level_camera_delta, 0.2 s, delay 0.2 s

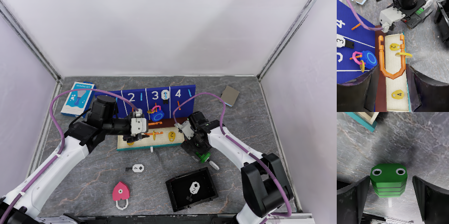R 160 849 242, -7 99 8, 70 -1 71, 80. L -73 666 277, 87 47 17, 6 24 -97, 46. Camera 877, 1 88 47, 100 -1 0

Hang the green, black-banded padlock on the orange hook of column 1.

R503506493498499499499 L500500500500500500454
